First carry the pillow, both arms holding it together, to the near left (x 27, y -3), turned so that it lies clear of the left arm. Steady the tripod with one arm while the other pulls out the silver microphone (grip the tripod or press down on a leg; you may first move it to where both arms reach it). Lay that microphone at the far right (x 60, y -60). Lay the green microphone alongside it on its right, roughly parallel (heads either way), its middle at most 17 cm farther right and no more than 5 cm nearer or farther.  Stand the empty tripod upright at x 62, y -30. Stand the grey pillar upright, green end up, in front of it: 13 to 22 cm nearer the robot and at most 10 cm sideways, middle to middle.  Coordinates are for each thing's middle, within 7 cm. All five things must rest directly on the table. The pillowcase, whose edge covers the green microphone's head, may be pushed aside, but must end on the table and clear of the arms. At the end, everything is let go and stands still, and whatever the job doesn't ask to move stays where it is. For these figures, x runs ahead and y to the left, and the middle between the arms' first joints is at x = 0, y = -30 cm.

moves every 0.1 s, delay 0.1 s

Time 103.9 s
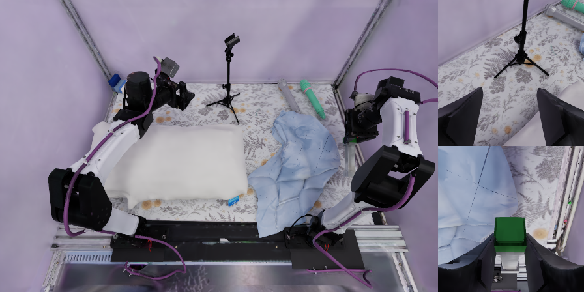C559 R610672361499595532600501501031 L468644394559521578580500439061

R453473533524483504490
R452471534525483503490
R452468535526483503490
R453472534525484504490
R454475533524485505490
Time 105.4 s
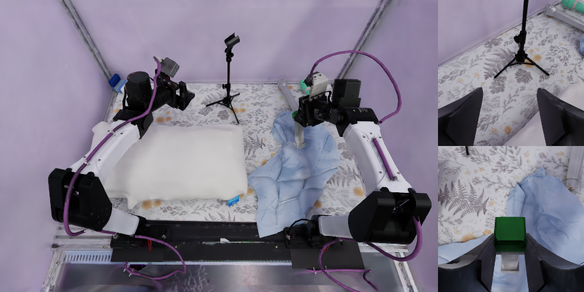C559 R564660378459559570588504548031 L468644394559521578580500439061

R453485526519487512490
R451482527521487512490
R455483526520488511490
R452485526519487512490
R451487527519486512490
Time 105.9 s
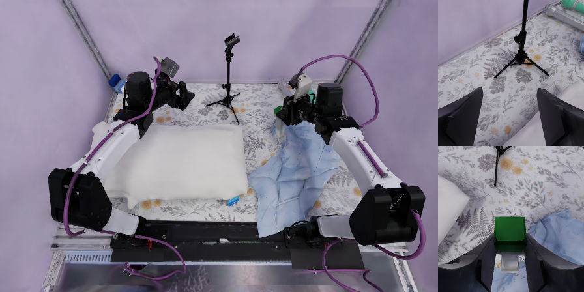C559 R548658383444542572580503560031 L468644394559521578580500439061

R455490525517487511490
R453496524516487511490
R452496524517488511490
R459495522515490510490
R464506522512492508490
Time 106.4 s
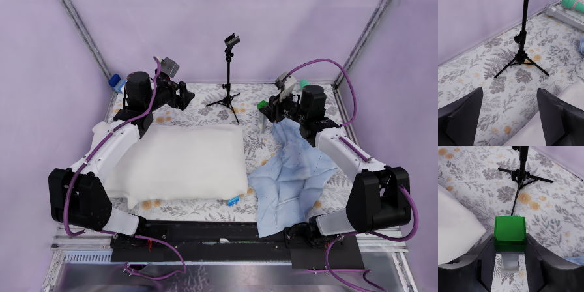C559 R532660389431526568571502571031 L468644394559521578580500439061

R469513523510494506490
R474515522509496505490
R481516516507497504490
R488510510506498504490
R493505509506499504490
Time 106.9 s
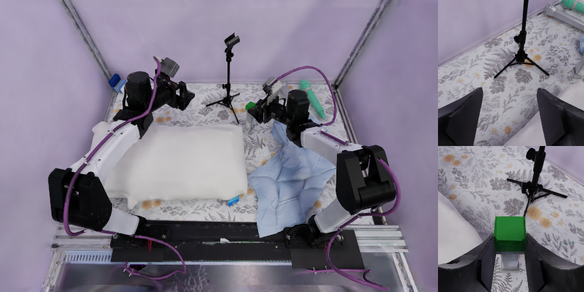C559 R525667393428521566567501574031 L468644394559521578580500439061

R494506509506499503490
R494511508504499503490
R494514506503499502490
R495514506503499502490
R494512506503499502490
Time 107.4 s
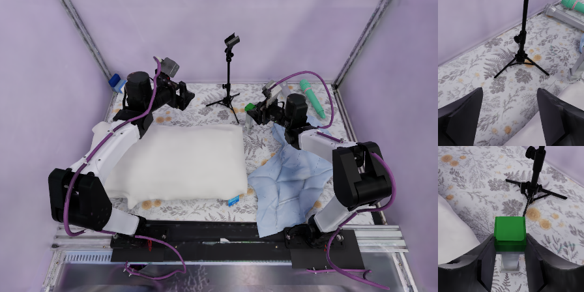C559 R525671394428519566567500574031 L468644394559521578580500439061

R494512506503499502490
R495513506503499502490
R495513505503499502490
R495513505503499502490
R494512505503499502490
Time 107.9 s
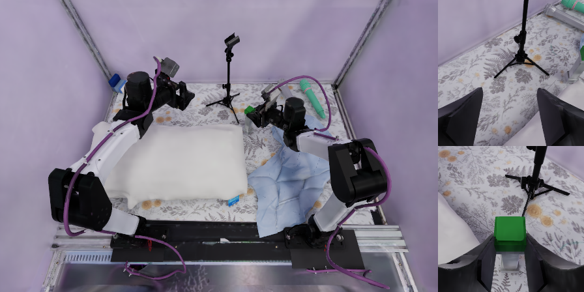C559 R525675394428519566567500574031 L468644394559521578580500439061

R494510506503499502490
R495507506503499502490
R495507505503499502490
R495508504503499502490
R495510504503499502490
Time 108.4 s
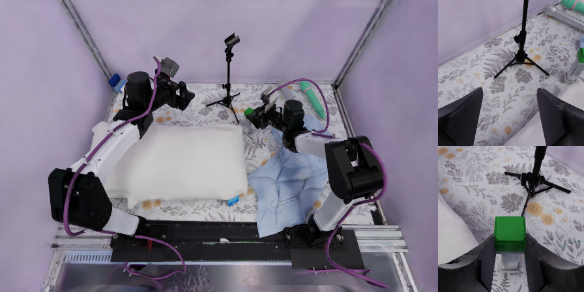C559 R525677394427518566567500574031 L468644394559521578580500439061

R495510504503499502490
R495507504503499502490
R495504504503499502490
R495502505503499502490
R495502504502499502490
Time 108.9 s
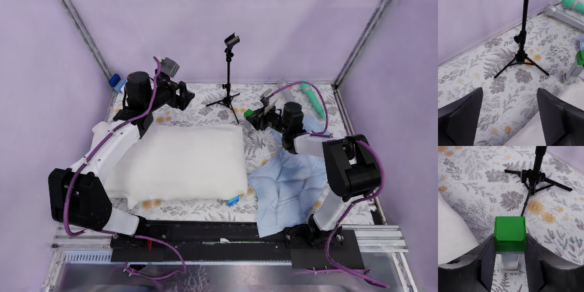C559 R525679395427518567567499574031 L468644394559521578580500439061

R495503503
R496500502
R497501501
R498500500
hold
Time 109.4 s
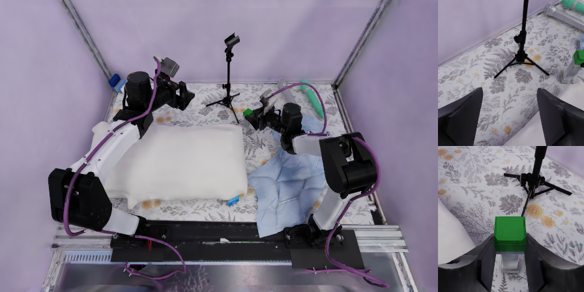C559 R524680396427515567567499574031 L468644394559521578580500439061

hold
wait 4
R500500500500500500525
R500500500500500500525
R500500500500500500524
hold
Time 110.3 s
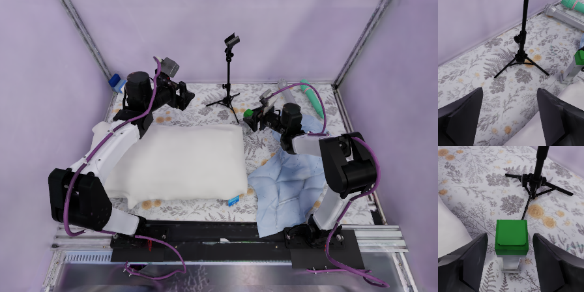C559 R524680395427515566567499574055 L468644394559521578580500439061

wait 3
R510497491
R521493482
R530483473499500498500
R537469468499500497500
R538449469499501495500
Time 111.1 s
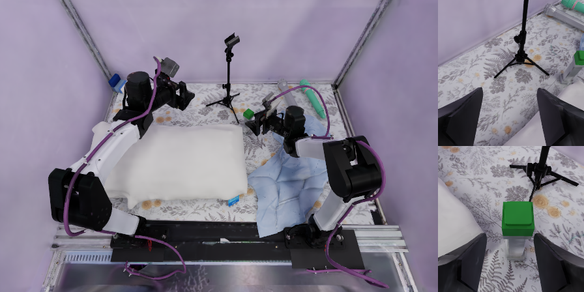C559 R529678390426518565567502575055 L468644394559521578580500439061

R536444467497500493500
R534449464492499491500
R533450466490499490500
R525470475491499492500
R515493480492499494500
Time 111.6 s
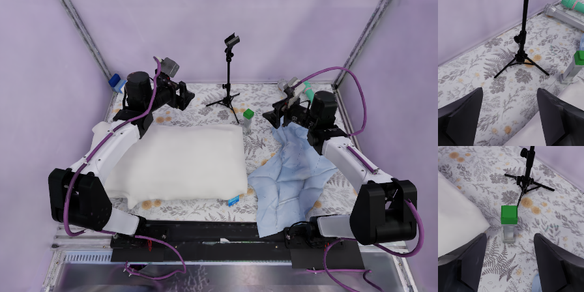C559 R541651381429522566568497574055 L468644394559521578580500439061

R507512486492499496500
R505515492494499497500
R505507496497500497500
R505503498
R505501499
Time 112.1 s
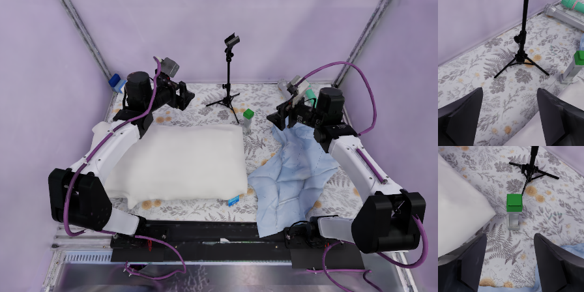C559 R542655377428530563566501575055 L468644394559521578580500439061

R504498501
R503496501
R501495501
R500495501
R500495501
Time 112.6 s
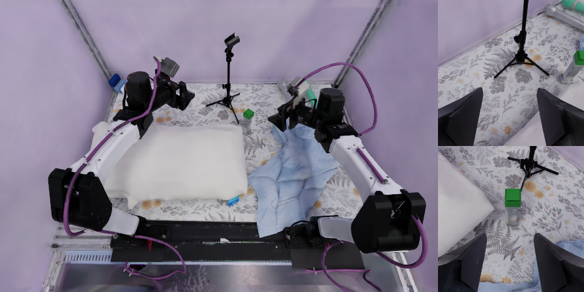C559 R543655377429531564567500574055 L468644394559521578580500439061

R500495501
R500495501
R500496500
R499497500
hold
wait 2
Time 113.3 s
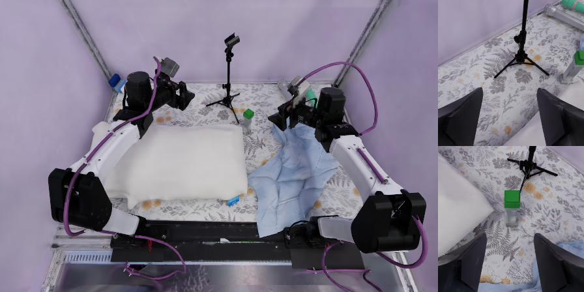C559 R543654377429530564567500574055 L468644394559521578580500439061

hold
hold
hold
hold
hold
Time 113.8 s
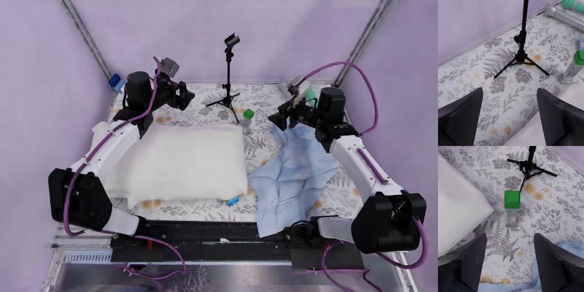C559 R543654377429530564567499574055 L468644394559521578580500439061

hold
hold
hold
hold
hold
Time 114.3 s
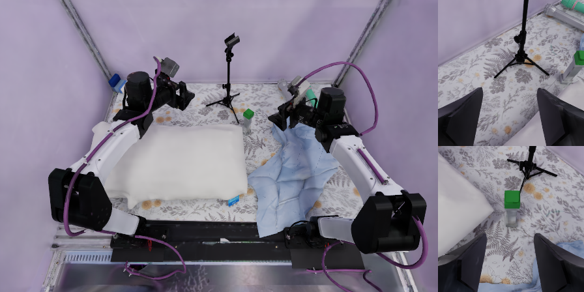C559 R543654377429530564567499574055 L468644394559521578580500439061

done
